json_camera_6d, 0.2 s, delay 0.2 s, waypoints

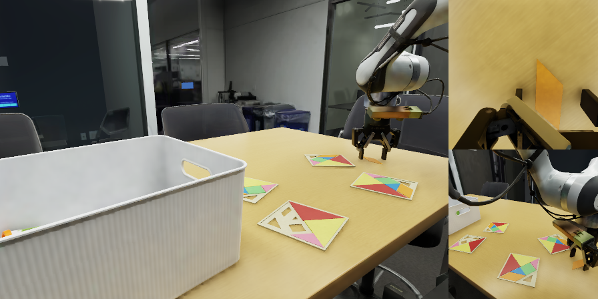R 496 27 884, 1 97 25, -99 -2 13, 68. Camera 273, -2 -97 -26
{"arm": {"position": [0.496, 0.027, 0.884], "rotation": [-0.128, 0.253, -0.959, -0.992, -0.020, 0.127], "gripper": 0.068}}

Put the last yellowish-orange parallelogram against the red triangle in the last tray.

{"arm": {"position": [0.496, 0.028, 0.884], "rotation": [-0.118, 0.259, -0.958, -0.993, -0.012, 0.119], "gripper": 0.027}}
